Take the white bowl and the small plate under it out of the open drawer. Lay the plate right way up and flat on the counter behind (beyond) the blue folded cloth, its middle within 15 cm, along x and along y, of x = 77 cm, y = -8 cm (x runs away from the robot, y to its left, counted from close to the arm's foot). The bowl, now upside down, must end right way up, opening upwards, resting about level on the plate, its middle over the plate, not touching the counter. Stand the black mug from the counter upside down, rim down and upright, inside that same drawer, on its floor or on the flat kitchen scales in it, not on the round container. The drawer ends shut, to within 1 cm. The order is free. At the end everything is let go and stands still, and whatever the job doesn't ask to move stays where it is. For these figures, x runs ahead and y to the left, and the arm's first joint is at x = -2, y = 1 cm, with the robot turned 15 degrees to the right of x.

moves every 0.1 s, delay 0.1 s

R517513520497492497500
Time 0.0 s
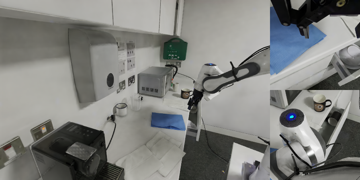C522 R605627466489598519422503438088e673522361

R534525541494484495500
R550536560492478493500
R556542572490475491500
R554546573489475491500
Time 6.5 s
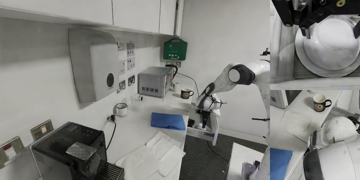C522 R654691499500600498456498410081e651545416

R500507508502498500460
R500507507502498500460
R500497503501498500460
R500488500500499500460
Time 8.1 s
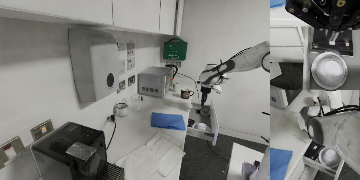C522 R641636496497600502459500409000e662526386

R508502487498502497500
R508500489499502497500
R506498491499502498500
R503496493
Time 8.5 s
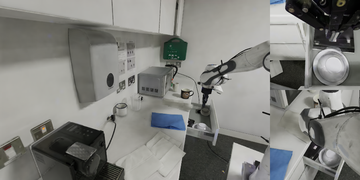C522 R643638494499600500458500409000e663525385

R501495495
R500496497
R500498499
hold
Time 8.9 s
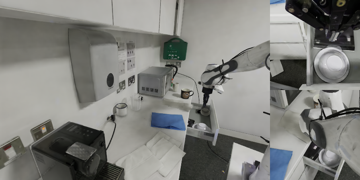C522 R643636492500600500457500410000e663525383

hold
R500502501
R499501502
R499501502
R499501502
R500501502
R500501502
R500501502
R506527508500500500526
R512553514500500500526
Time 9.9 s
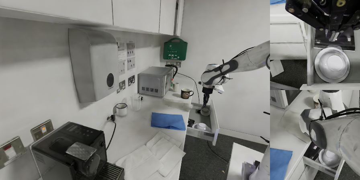C522 R643636492500600500457500410001e663525384

R518577519500500500540
R521592523500499500540
R522596525501499500540
R522594526501499501540
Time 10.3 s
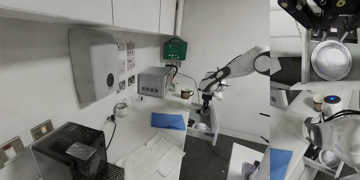C522 R648655495501600499457499410033e658529394

R517584524501499501540
R511575522501499502538
R505562520502499502530
R501554518502499502521
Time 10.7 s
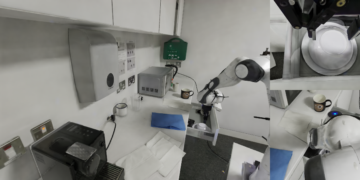C522 R654680498502600498457499410067e652539409

R499540515502499503513
R498530513502499503500
R498517511502499503500
R499509510502500503500
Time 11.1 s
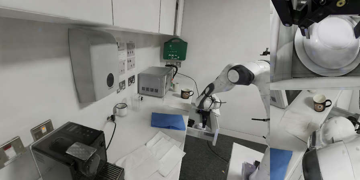C522 R655692500503600498457499410084e650546417

R498504509502500503500
R498502508503500503500
R498502507502500503500
R498503506502500503500
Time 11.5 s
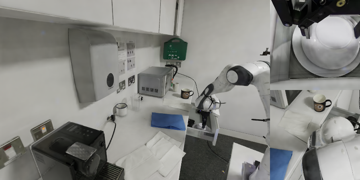C522 R655693501502600498457499410084e650547418

R499503505
R500503504
R500502502
hold
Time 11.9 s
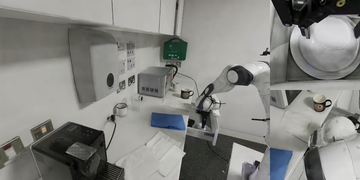C522 R654693502500600500457500410084e651547419

hold
hold
hold
hold
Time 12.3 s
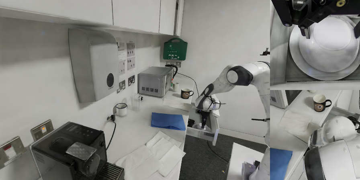C522 R654694502500600500457500410084e651548419

hold
R500499500500500500460
R500499500500500500460
R500499500500500500460
R501502498500500499460
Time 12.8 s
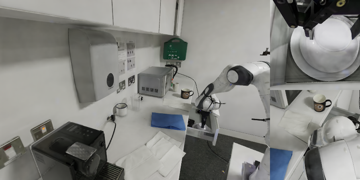C522 R654693503500600500457500410072e651547419

R501503497499500499460
R501503497499500499460
R501503497499500499460
R501503497
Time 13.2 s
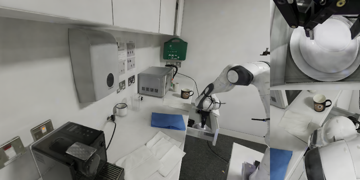C522 R654693503500600500457500410071e651547419

R501503497
R501503497
R501503497
R501503497
R501503497
R501503497
R501503497
R501503497
R501503497
R501503497
R501503497
R501503497
R501503497
R501503497
R501503497
R501503497
R501501498
R501500499
R501498499
R501496499
R501490499
R501483499
R500468498
R499452498
R496431497
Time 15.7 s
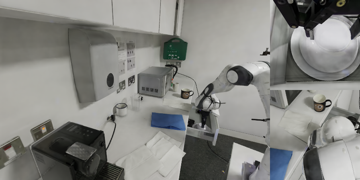C522 R654692503501600500458500409069e651546417

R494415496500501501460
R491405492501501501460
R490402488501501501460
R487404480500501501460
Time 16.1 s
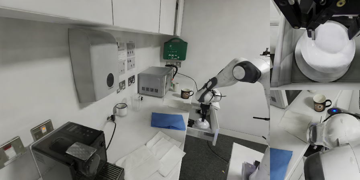C522 R652674504501600500459500409061e653539409

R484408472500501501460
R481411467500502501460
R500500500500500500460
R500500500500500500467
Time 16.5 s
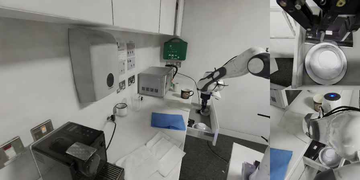C522 R646651501500600500459500409029e657531397

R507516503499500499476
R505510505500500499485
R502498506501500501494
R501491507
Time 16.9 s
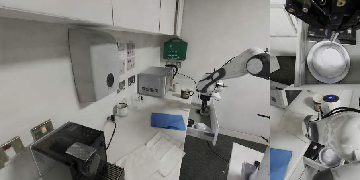C522 R647656499502600498459499409000e656531397

R500488508503500502500
R500488507
R501490505
R501492502
